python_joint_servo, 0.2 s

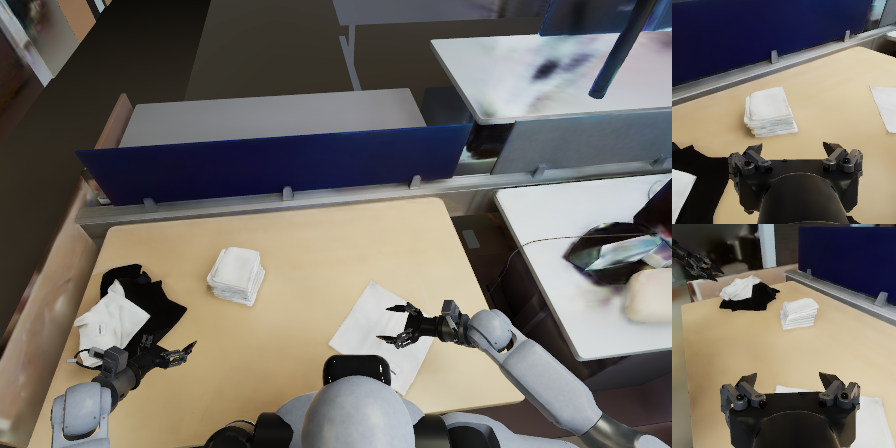R joints -94 8 56 131 64 -27 -38, 345 -110 246, 32 79 -52, 92 -39 -3, 90. L joints 133 -51 -111 -123 -51 34 49, 304 450 254, 75 -30 -59, -39 -92 -2, 90. Camera -89 29 1219, 64 -1 -77, 0 -100 0
right.servo_j([-1.644, 0.147, 0.979, 2.288, 1.114, -0.464, -0.670])
right.gripper.move(0.090)
left.servo_j([2.322, -0.895, -1.939, -2.146, -0.882, 0.592, 0.856])
left.gripper.move(0.090)

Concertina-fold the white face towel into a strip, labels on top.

right.servo_j([-1.512, -0.027, 0.772, 2.324, 1.158, -0.435, -0.611])
